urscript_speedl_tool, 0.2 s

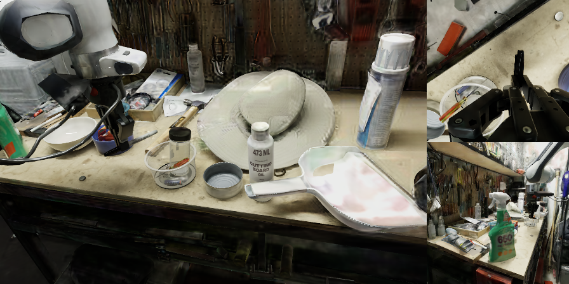R -233 353 541, -1 100 0, -67 -1 74, 12. Camera 449, -5 56 83, 100 8 0

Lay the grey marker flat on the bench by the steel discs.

speedl(in_tool([0.067, 0.088, 0.014, -0.01, 0.01, 0.70]), a=5)
rq_move(255)
